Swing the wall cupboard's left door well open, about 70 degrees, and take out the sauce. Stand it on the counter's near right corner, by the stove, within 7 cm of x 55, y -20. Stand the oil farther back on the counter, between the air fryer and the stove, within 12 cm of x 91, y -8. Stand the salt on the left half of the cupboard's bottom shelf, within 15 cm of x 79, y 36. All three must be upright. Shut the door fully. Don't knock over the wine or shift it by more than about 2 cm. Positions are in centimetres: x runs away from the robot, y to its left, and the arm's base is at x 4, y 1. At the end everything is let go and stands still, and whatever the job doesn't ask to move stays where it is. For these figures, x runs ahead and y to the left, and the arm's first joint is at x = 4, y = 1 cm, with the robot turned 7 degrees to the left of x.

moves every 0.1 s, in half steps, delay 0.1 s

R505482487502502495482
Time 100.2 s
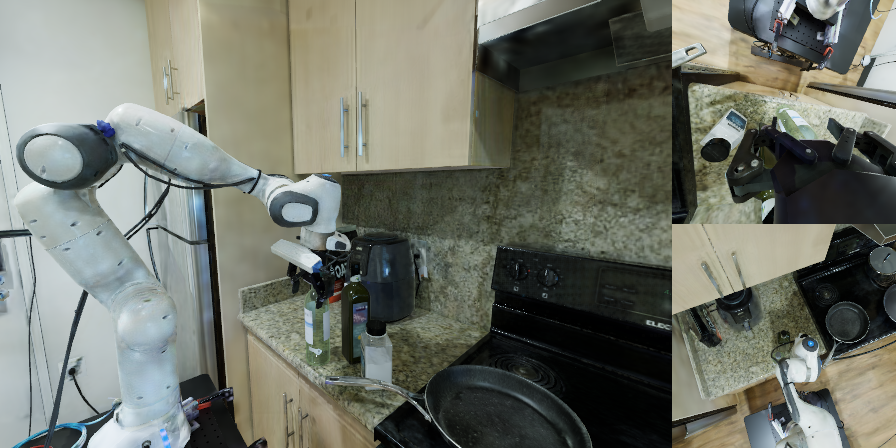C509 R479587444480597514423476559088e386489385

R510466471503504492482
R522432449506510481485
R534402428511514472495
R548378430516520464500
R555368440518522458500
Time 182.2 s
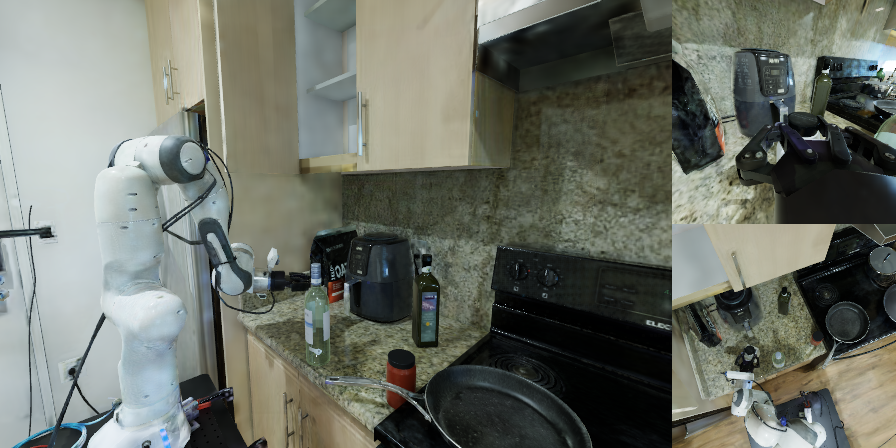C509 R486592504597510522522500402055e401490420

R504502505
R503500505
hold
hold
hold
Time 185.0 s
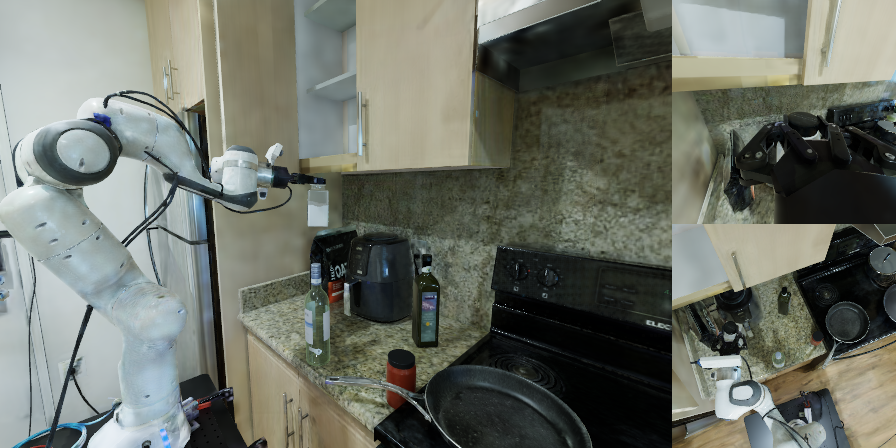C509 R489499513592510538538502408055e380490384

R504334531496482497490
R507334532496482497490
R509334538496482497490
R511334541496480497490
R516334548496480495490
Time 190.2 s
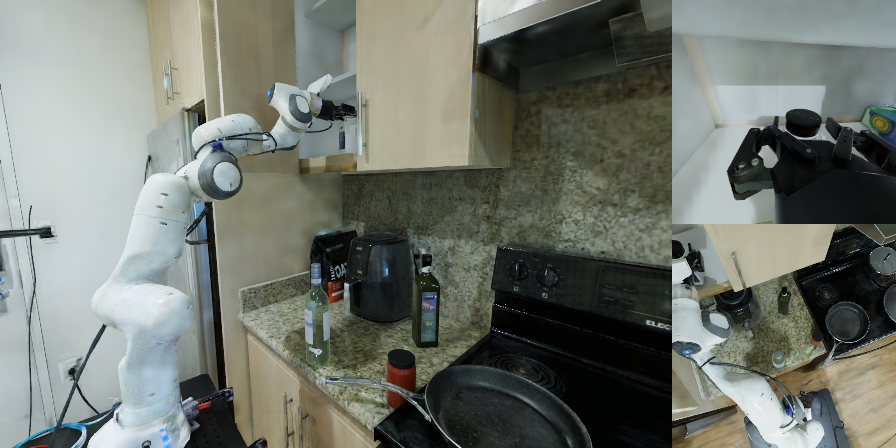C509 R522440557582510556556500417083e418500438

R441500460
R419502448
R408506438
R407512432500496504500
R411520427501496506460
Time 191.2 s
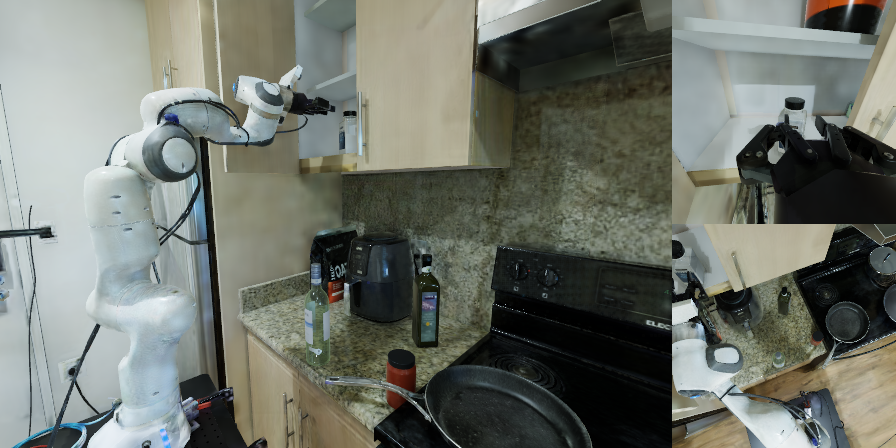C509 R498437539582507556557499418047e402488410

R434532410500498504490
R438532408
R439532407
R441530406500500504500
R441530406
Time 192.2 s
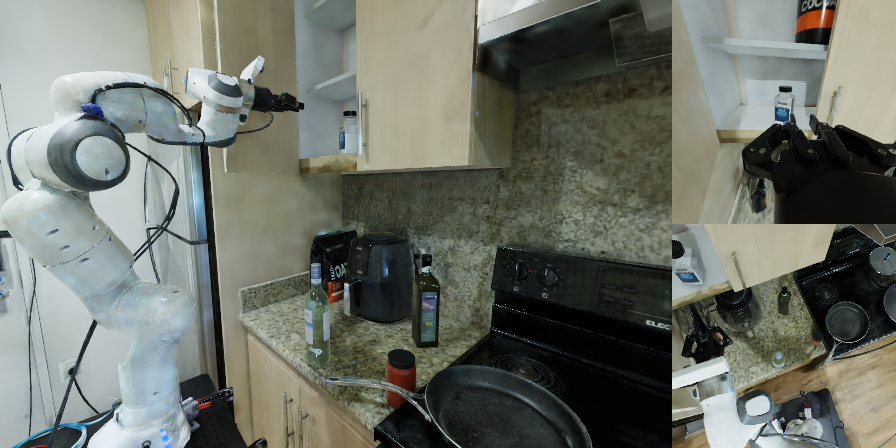C509 R472440511580504560560498420032e388492375

R447526410502500504500
R447526413
R446526415
R443528419500498504500
R437526426
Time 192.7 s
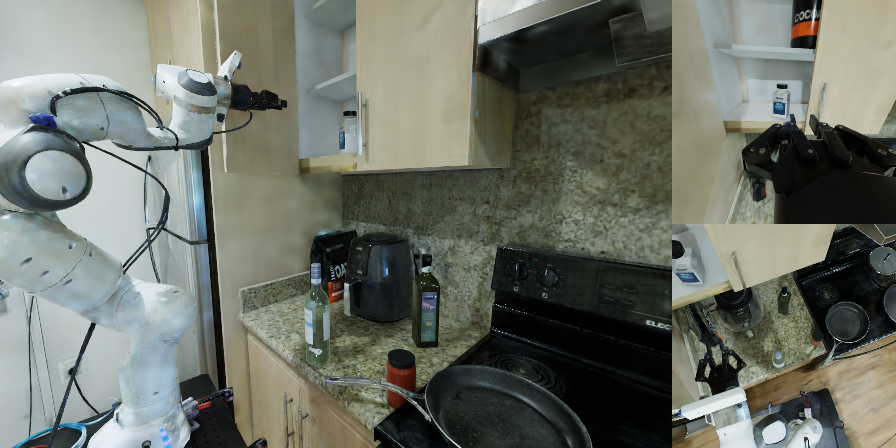C509 R460441497580502561561499420032e382499361

R434528432e477552434
R431528440498500505500e475548443
R428528448498500505500
R425528456498500505500
R424526463499500507500
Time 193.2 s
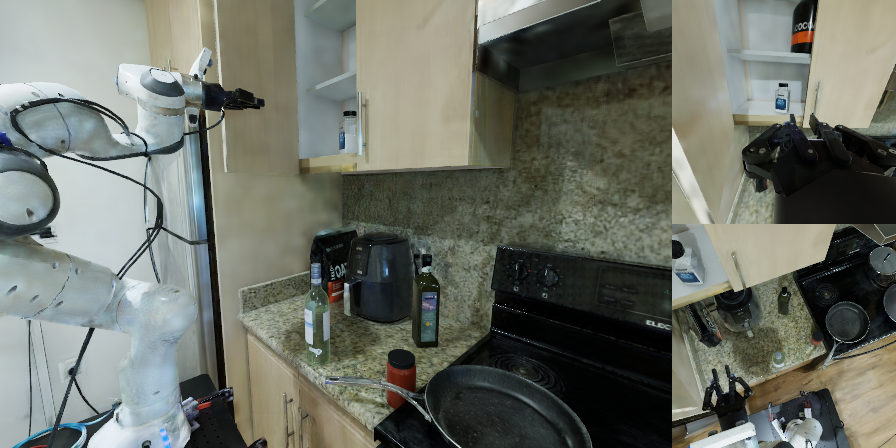C509 R444443487579500561561498421032e377508350

R424524472500502509500
R424524481500502509500
R422522491503502510500
R423520497503504510500
R425518501503504510500
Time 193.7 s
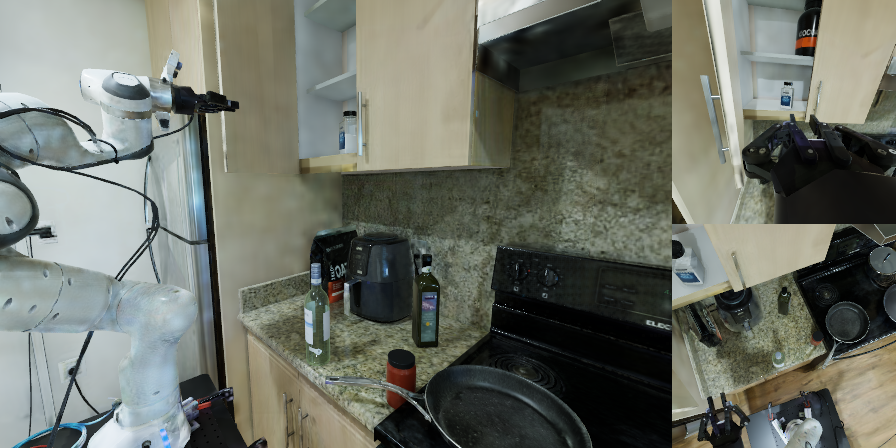C509 R426446484579498561561497421032e372513346

R426516503503504510500
R428510508503506510500
R432506515503506510500
R438500532503508510500
R447496550503508510500
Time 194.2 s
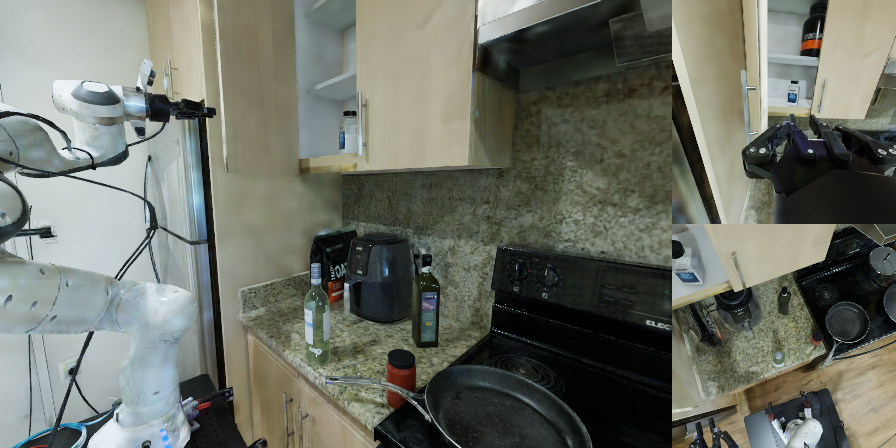C509 R408449486580497560560497420032e368514347

R462494574501508511500
R477492589502506513500
R489488601500506513500
R495486600500506513500
R502484577500504513500
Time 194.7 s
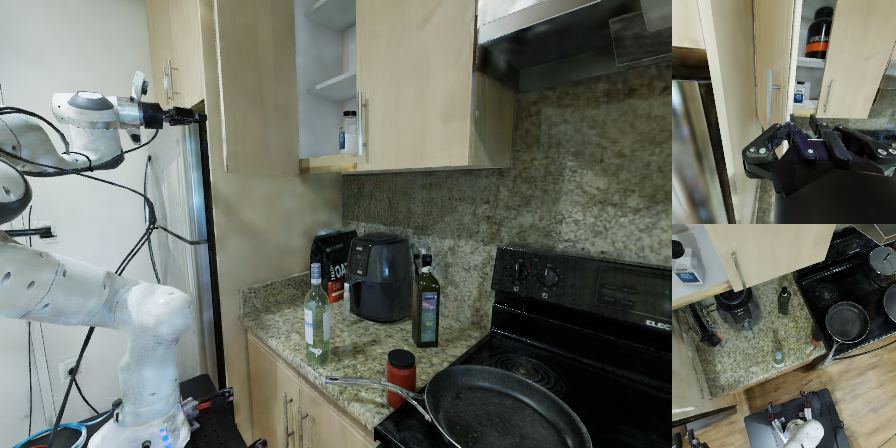C509 R398451498582495557557496418032e361510356

R504482567502504513500
R503480556502504513500
R502480550503504512500
R502480546503504510500
R507482532503504510500
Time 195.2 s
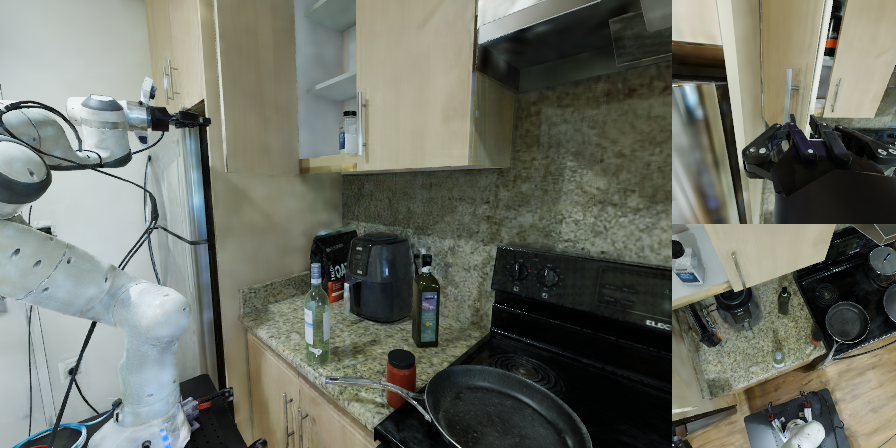C509 R396451510583497556556497417032e360504366

R509482527502504508500
R509480522502504508500
R509480522502504508500
R509480522503504507500
R510480524503504507500
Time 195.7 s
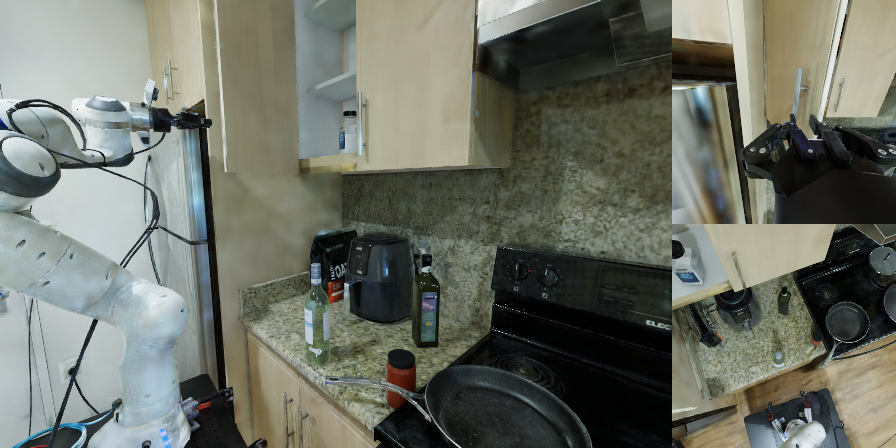C509 R394451514583498556556497417032e359502371

R511480523503504507500
R511480517503504507500
R512480512503504507500
R514480506503504507500
R514480502503502505500
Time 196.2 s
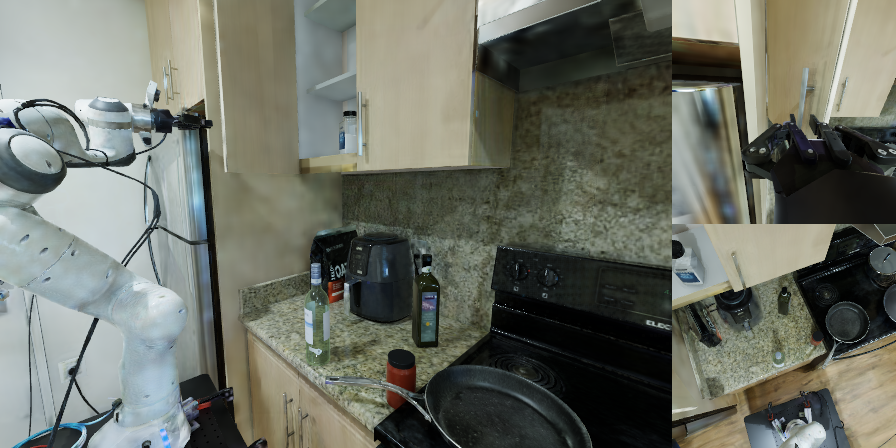C509 R394451517583498555555498417032e359501374

R514480502503502505500
R514480502503502505500
R514482502503502505500
R511488504
R508494503
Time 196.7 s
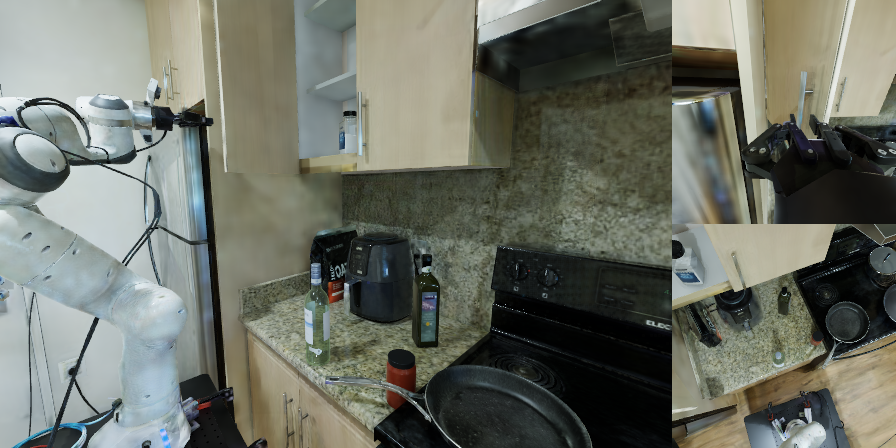C509 R395449517584499554554499416032e359500375

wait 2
R496504497
R496504495
R496504495
R496504495
R496504495
R496504495
R496504497
R498504496
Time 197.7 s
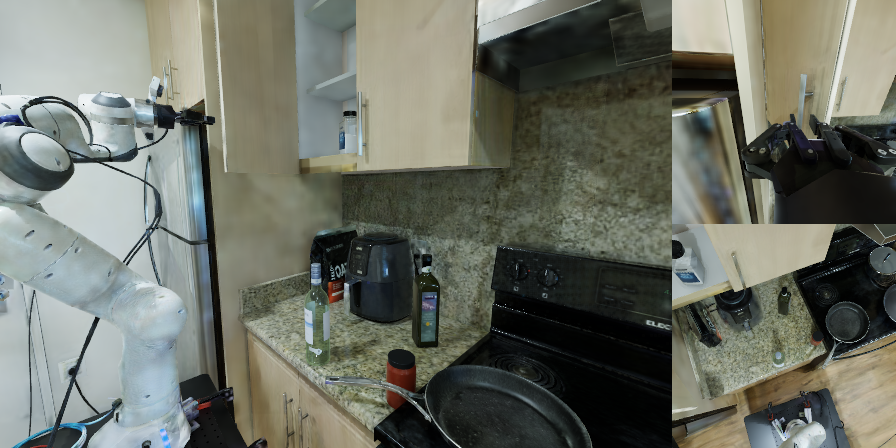C509 R396448518584500554554500416032e360499376

R499506498
R501506497
R502506499
R502504499
hold
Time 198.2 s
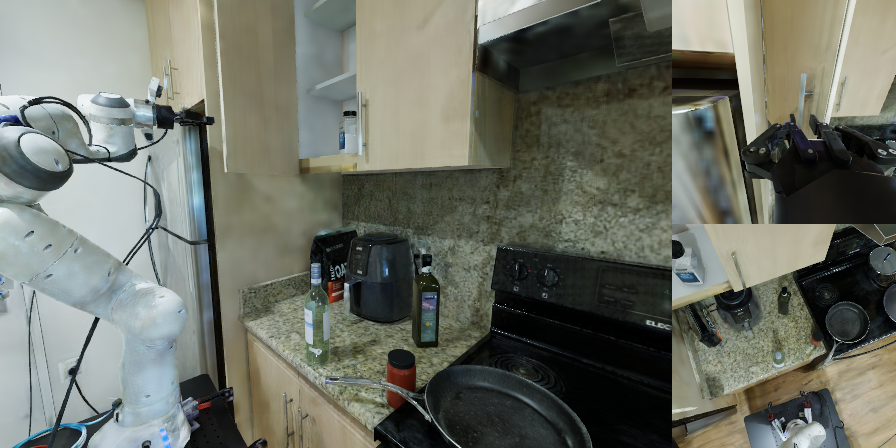C509 R395449518584499554554500416032e360500376

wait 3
R519500511
R537500522
R558500537
R569496551
R566492555
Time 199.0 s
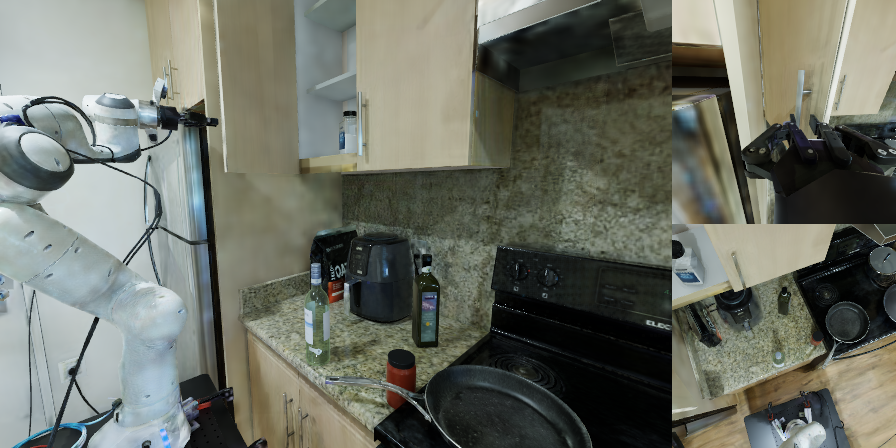C509 R400450518585501553553500415032e361499376

R558488550
R539486539502498495495
R525484528502498495495
R517482521504498494488
R512478521504496494492
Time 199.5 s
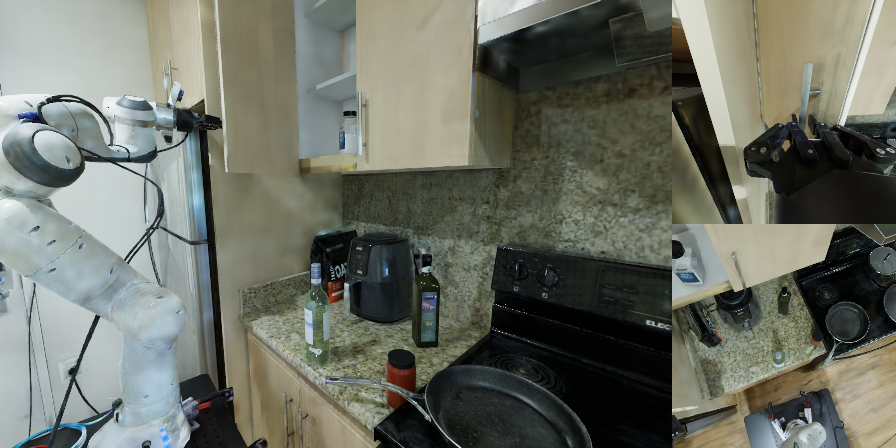C509 R409452523585503553553500415026e363497379

R510478520504496494494
R508480521504496494500
R508482521502496495482
R507482519502496495482
R507482519502498495486
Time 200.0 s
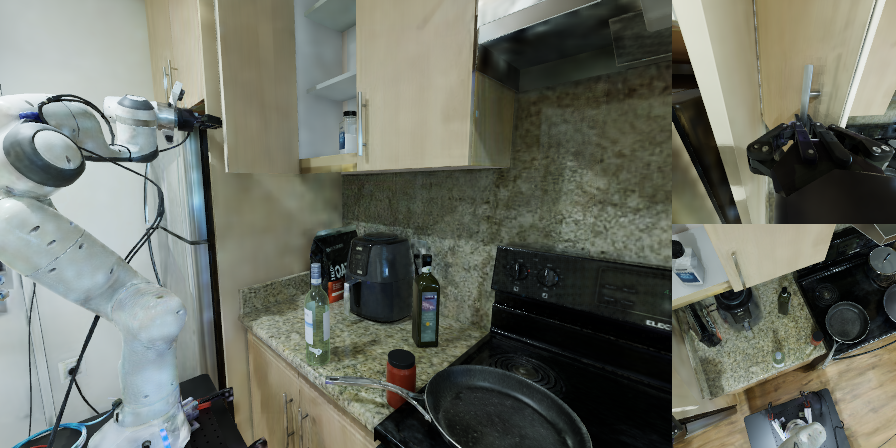C509 R409451524585503553553500415014e363497379

R507482519502498495487
R507482519502498495487
R507482519502498495487
R507482519502498495490
R509482518502498495490
R509482518502498495490
R507482519502498495490
R527482505502496495490
R546482493502496495490
R570482479502496495490
R591482467502496495490
R608484461502496495490
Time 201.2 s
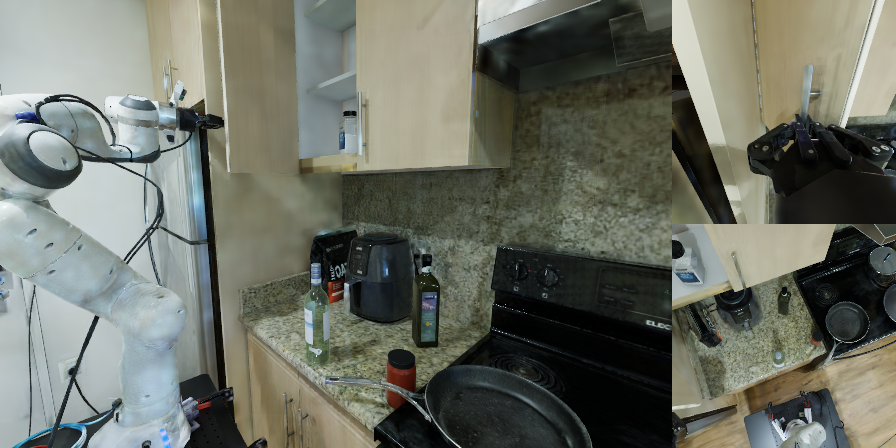C509 R412451522584502555555501416013e363498377

R614484460500496496490
R615484467499494494490
R609484474499494494490
R604484481499492494490
R598486486497492495490
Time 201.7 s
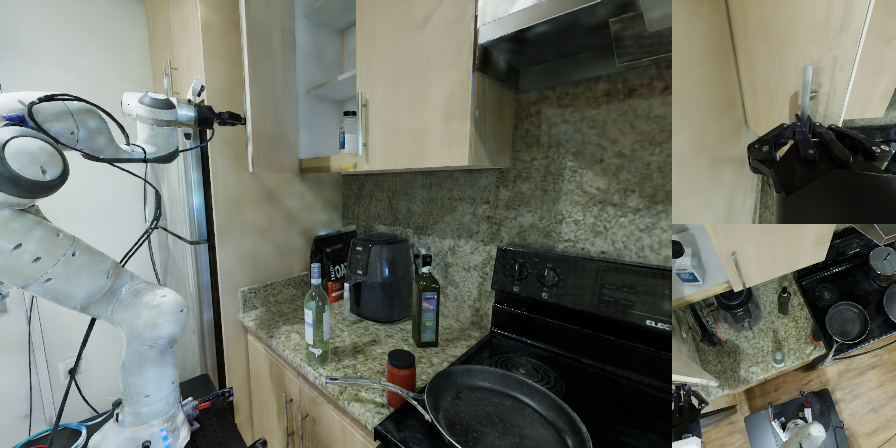C509 R431451513584501555555502416014e365499371

R593486490497490495490
R590486494497490495490
R589486499497490495490
R589486501497492495490
R591486505497492495490
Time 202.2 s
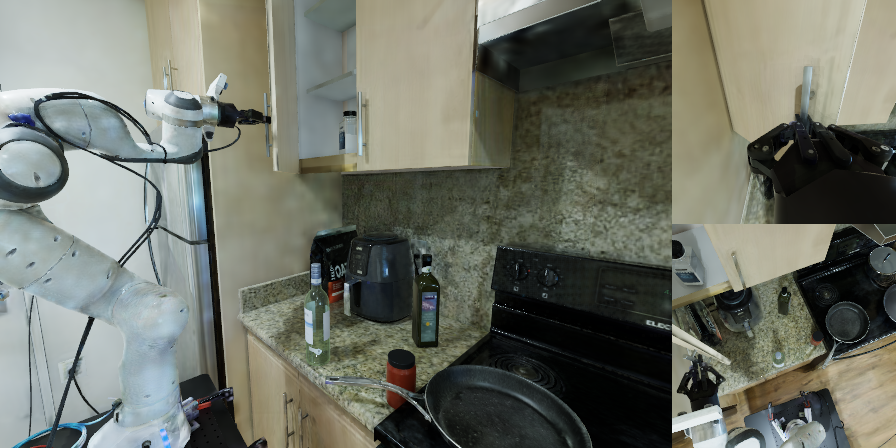C509 R450451509582501557557502418014e369498370

R593486508497494495490
R595486512498494496490
R597488513496494497490
R600488518496496497490
R603488521
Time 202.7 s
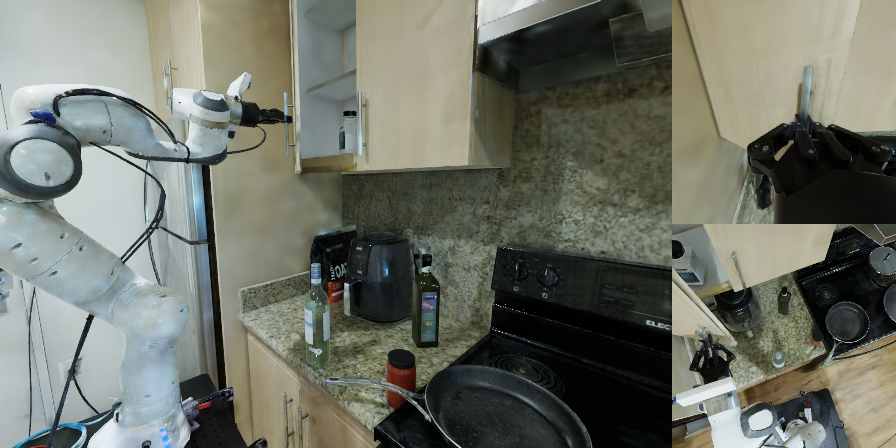C509 R466451509580501560560502420014e374495373

R603488525498496496490
R605488529
R605488534
R605488538496498497490
R605488542
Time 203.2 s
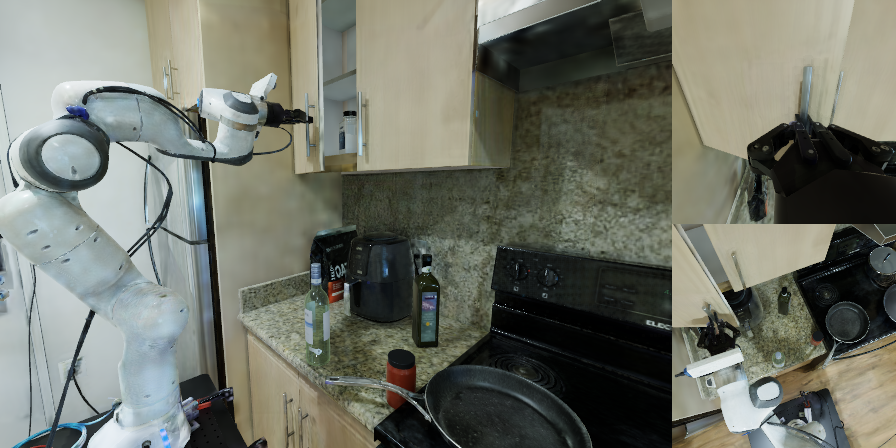C509 R483451512578501562562502422014e382491380

R602488546496498497490
R599488548498496496490
R590488548
R574488542
R563488538
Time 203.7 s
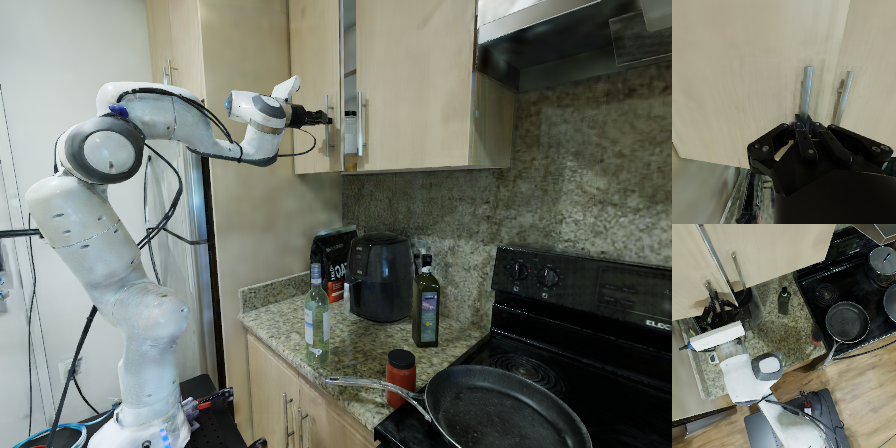C509 R499451519577500564564500423014e392488390

R552488535
R545488529
R534488524
R530488521500498500490
R527488518
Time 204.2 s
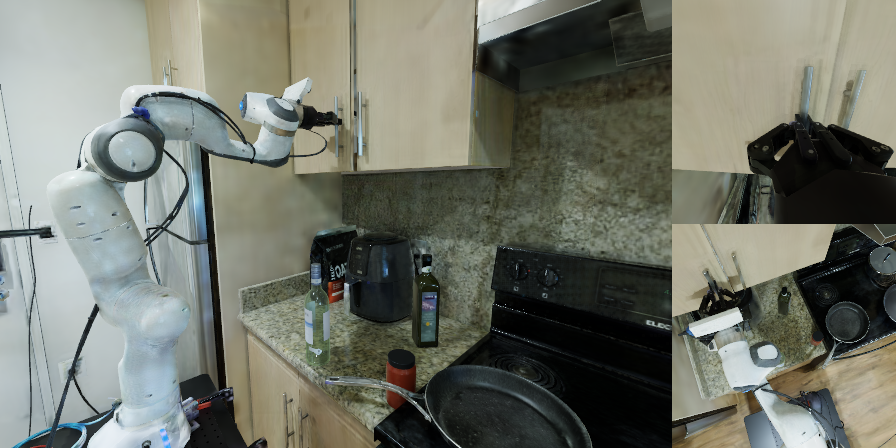C509 R507451523577500564564500423014e397487396

R525488519
R522488518
R521488516
R520488515
R519488515
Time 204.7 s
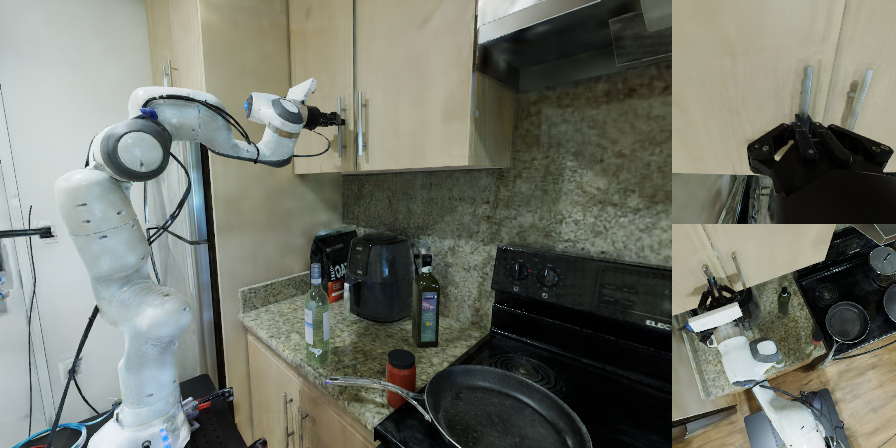C509 R509451525577500564564500423014e399487399

R519488515
R515488513
R512488512
R511488508
R508488507
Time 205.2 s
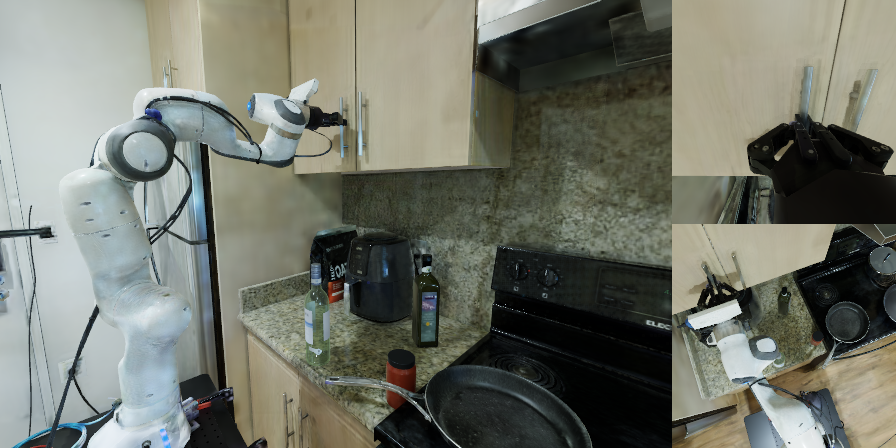C509 R511451526577501564564500423014e400487400

R508488507
R508488507
R507488505
R504488505
R504488505
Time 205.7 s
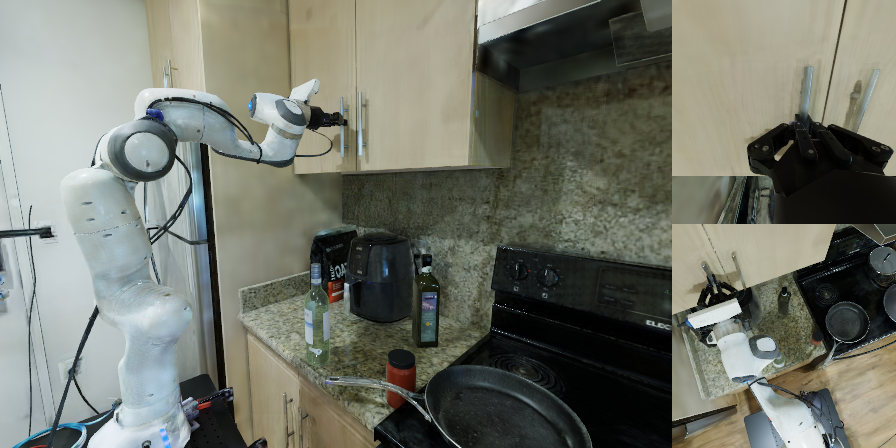C509 R511451526576501564564500424014e400487401

R504488505
R504488505
R504488505
R504488505
R504488505
R504488505
R504488505
R504488503499498498529
R501488502499498498529
R501488502501498497528
R496496506500498500519
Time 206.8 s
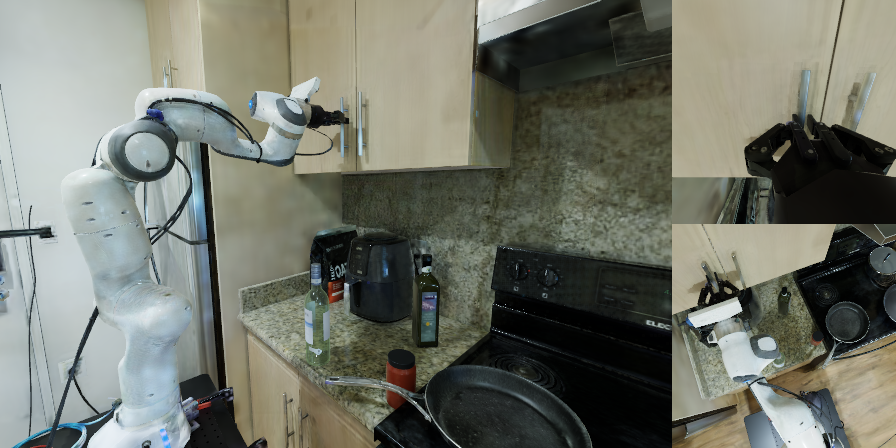C509 R512449525577500564564500423027e401487401

R493504512500498500511
R491506513
R475508499
R459506484
R442494463500498500540
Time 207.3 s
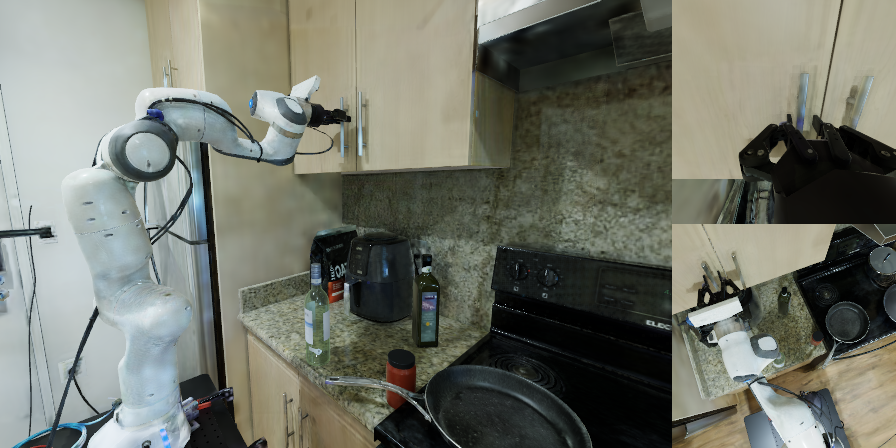C509 R512448525576500565565500424043e400487400

R428486444500500500540
R438492446499500503540
R432482437497502504533
R425474432495502504525
R427474437494502505516
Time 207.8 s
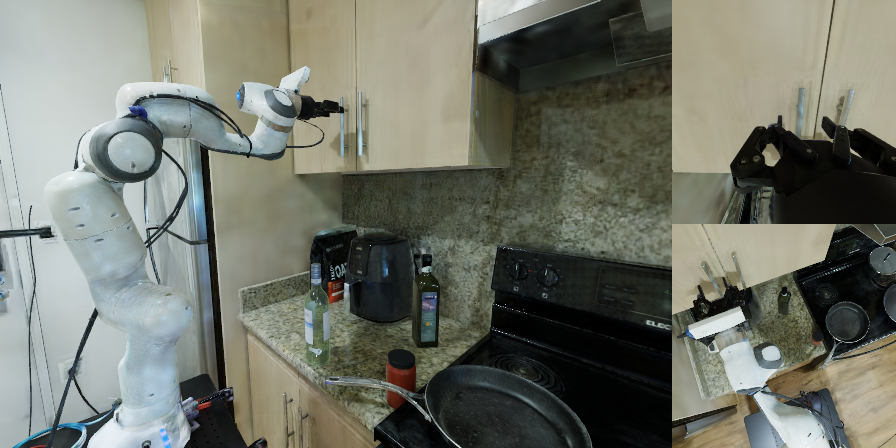C509 R503442519575497566566500425077e397488394

R432478442494502505507
R450498457494502505500
R469516473494502505500
R482528486494502505500
R489530492494500505500
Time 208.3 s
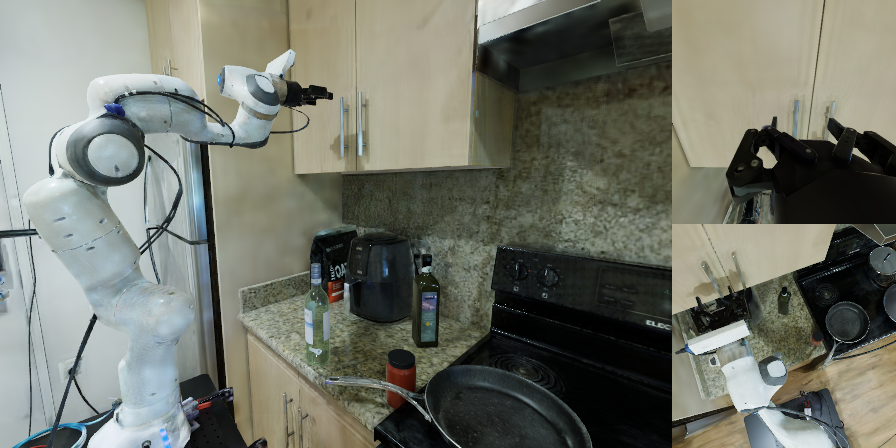C509 R495434512576497565565500424089e393489386

R489528492495502504500
R489522492495502504500
R488518490
R491510491
R494506492
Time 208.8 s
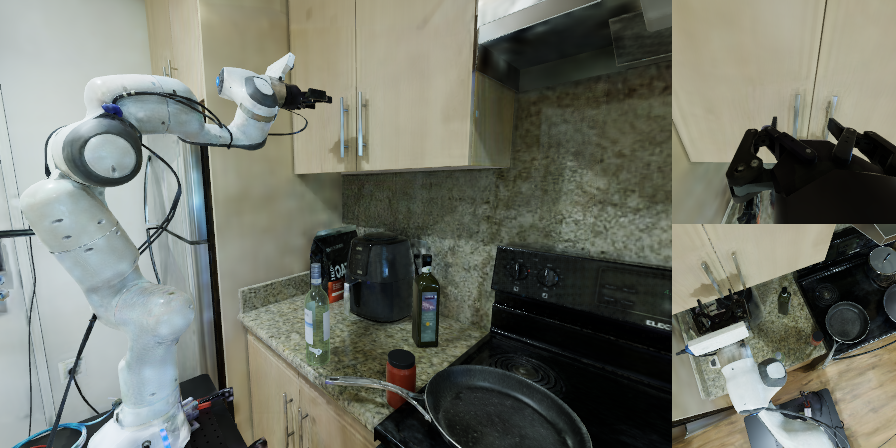C509 R494437512576499565565500424089e392489385

R500502496
hold
R504500500
R505498502
R505498502
R504498503
R504498503
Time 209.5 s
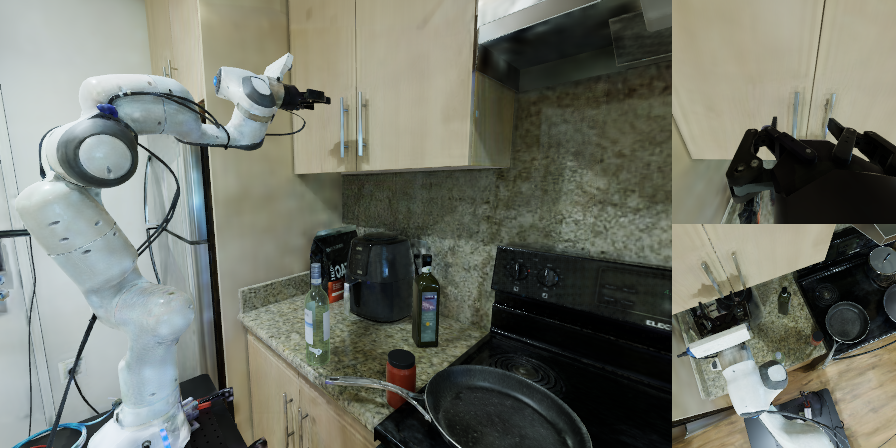C509 R493438511576500565565500424089e391489383

R502498504
R502498504
R502498504
R502498504
R502496504
R501496502
R501494502
R501494502
R501494502
R501494502
R501496502
hold
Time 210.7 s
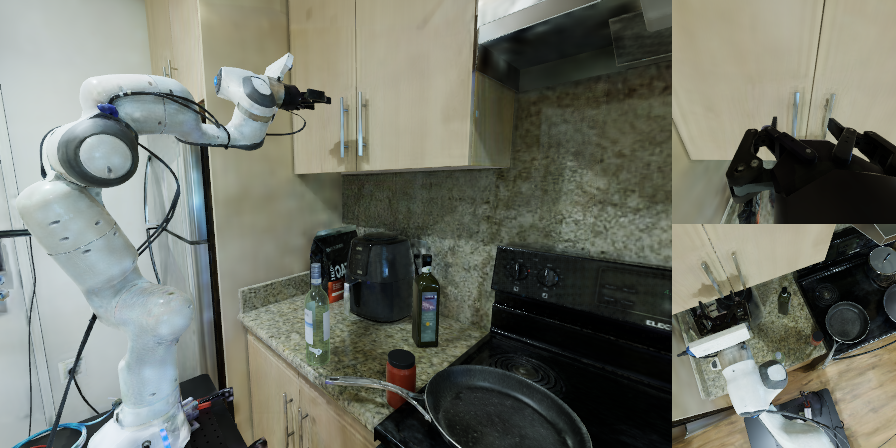C509 R494438511576500564564500424089e391489384

hold
hold
hold
hold
hold
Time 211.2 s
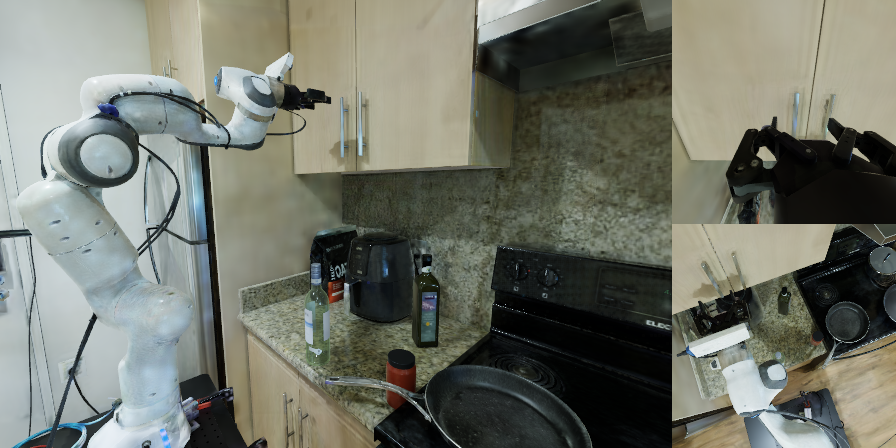C509 R494438511576500564564500424089e392489384

done
